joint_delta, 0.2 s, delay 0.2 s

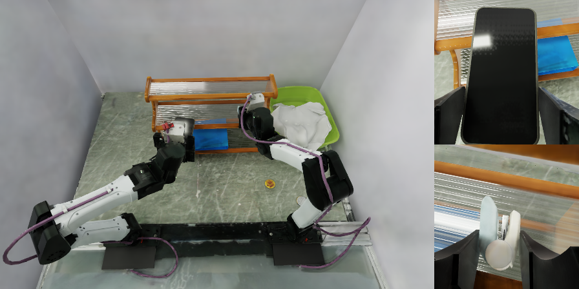R joints 24 93 52 26 9 2, 450 -133 176, 94 23 -25, 25 -97 2, 39. L joints -54 60 46 -11 -45 -17, 272 122 237, 95 -10 -29, -11 -99 -2, 78. Camera -186 9 956, 53 -3 -85, -2 -100 2

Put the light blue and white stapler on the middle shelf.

R500500500500500501526 L500500500500501501459
